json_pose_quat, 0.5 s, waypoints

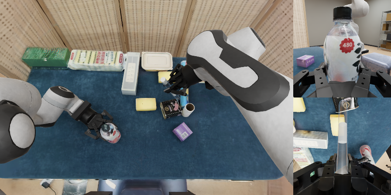R 516 -110 276, -2 57 -82, -100 -2 0, 20. L 357 135 128, -56 -83 0, -83 56 0, 55. Camera 222 -18 850, 39 -1 -92, 1 -100 2
{"right": {"position": [0.516, -0.110, 0.276], "rotation": [0.208, -0.681, 0.668, 0.215], "gripper": 0.020}, "left": {"position": [0.357, 0.135, 0.128], "rotation": [0.625, 0.333, -0.625, 0.328], "gripper": 0.055}}

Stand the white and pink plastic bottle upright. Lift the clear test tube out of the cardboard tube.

{"right": {"rotation": [0.210, -0.682, 0.668, 0.213], "gripper": 0.000}, "left": {"position": [0.359, 0.134, 0.126], "rotation": [0.627, 0.330, -0.621, 0.334], "gripper": 0.015}}
